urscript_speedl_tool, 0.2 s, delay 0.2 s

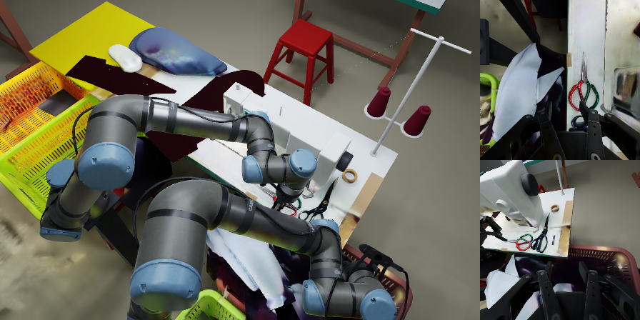R 328 1045 309, 12 79 60, 87 21 -45, 60. L 134 1086 502, -12 99 7, 57 1 82, 60. Camera 1189, 0 85 53, 100 0 0

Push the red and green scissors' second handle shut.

speedl(in_tool([0.000, 0.000, 0.000, 0.00, 0.00, 0.00]), a=5) # right
rq_move(81) # right
speedl(in_tool([0.000, 0.000, 0.000, 0.00, 0.00, 0.00]), a=5) # left
rq_move(81) # left
